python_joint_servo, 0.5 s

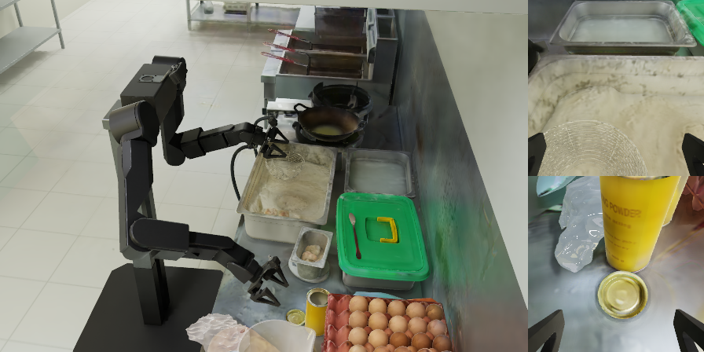R joints -22 55 52 -85 -76 -34 4, 480 -440 89, 80 -19 -57, -24 -97 -1, 80. L joints -2 -6 1 113 6 0 -42, 440 229 202, 93 -2 -37, -3 -100 -2, 99. Camera 549 -1548 1284, -9 82 -56, 99 11 0
right.servo_j([-0.379, 0.954, 0.903, -1.477, -1.321, -0.597, 0.073])
right.gripper.move(0.080)
left.servo_j([-0.043, -0.108, 0.018, 1.966, 0.097, -0.008, -0.734])
left.gripper.move(0.099)

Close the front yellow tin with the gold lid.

right.servo_j([-0.398, 0.896, 0.895, -1.358, -1.276, -0.544, 0.074])
